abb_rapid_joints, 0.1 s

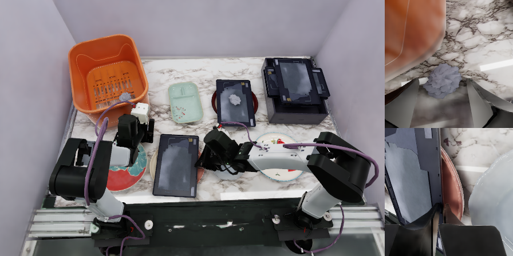R joints 54 97 46 0 2 66, 206 35 30, 39 49 -78, -8 -83 -56, 8. L joints -8 95 26 40 1 4, 374 256 21, 85 -14 -50, -19 -98 -6, 68. Camera -102 76 851, 49 -2 -87, -4 -100 0
T_ROB_R: MoveAbsJ [54.2,97.4,46.2,0.3,2.4,65.7], vmax, fine, tool0;
T_ROB_R: g_MoveTo 8.5;
T_ROB_L: MoveAbsJ [-8.4,95.3,25.8,39.8,1.2,4.5], vmax, fine, tool0;
T_ROB_L: g_MoveTo 67.9;

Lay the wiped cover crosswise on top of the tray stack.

T_ROB_R: g_MoveTo 0.0;
T_ROB_L: MoveAbsJ [-8.5,96.2,26.8,39.8,1.1,4.5], vmax, fine, tool0;
T_ROB_L: g_MoveTo 67.8;
